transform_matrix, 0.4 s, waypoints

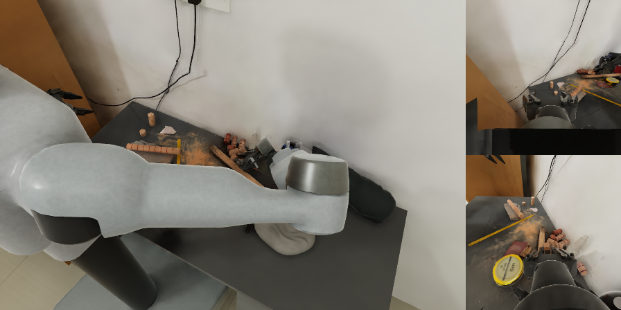R 503 -142 36, 21 72 -66, 98 -15 14, 22. L 296 338 206, 78 -20 -60, -26 -97 -2, 89. Camera -48 -505 898, 51 35 -79, 57 -82 0
right matrix: -0.001 0.979 0.205 0.503 0.677 -0.151 0.721 -0.142 0.736 0.139 -0.662 0.036; gripper: 0.022
left matrix: 0.571 -0.261 0.778 0.296 -0.167 -0.965 -0.201 0.338 0.803 -0.015 -0.595 0.206; gripper: 0.089

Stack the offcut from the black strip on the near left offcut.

right matrix: 0.004 0.979 0.202 0.501 0.680 -0.151 0.717 -0.145 0.733 0.135 -0.667 0.058; gripper: 0.017
